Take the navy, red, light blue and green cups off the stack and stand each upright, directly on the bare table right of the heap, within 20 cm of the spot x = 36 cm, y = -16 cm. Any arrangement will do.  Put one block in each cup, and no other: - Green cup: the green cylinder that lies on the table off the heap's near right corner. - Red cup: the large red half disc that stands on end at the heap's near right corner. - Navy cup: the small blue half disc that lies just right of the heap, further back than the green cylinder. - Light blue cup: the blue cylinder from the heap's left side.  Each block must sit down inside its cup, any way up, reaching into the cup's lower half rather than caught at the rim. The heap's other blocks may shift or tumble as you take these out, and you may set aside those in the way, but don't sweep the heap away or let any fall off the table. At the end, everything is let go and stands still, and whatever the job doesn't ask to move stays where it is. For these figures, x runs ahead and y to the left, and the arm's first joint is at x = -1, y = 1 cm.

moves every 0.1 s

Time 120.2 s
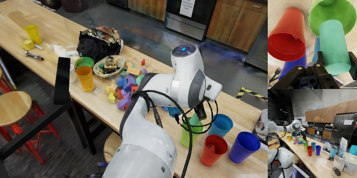C547 R566660363536593503493500600036e489604253

R499501502
R499500502
R499500502
hold
hold
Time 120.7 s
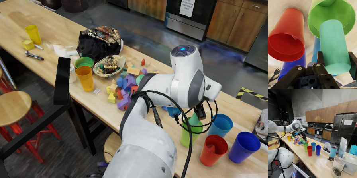C547 R566660363536593503493500600036e489604253

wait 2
R498507502
R496513504
R495524504
R496533504
R497541503
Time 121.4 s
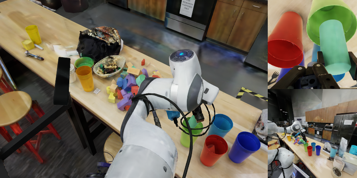C547 R565666363535594503491500600036e490603252

R497542503
R498533502
R498528502
R499523502
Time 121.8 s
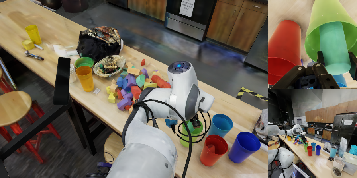C547 R564676364534594503491500600036e490603253

R500520502
R501515502
R501513501499503500490
R501512501499503500490
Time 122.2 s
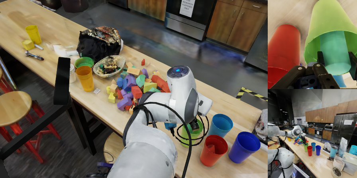C547 R564680363534594503491500600036e490603254

R501512502499503499490
R501510502
R501511502
R502511501
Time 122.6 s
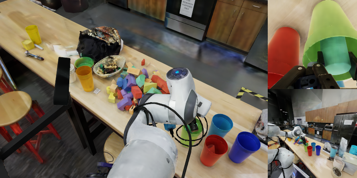C547 R564683364534594503491500600036e491602255

R502512501
R502509501
R502506500
R502504500
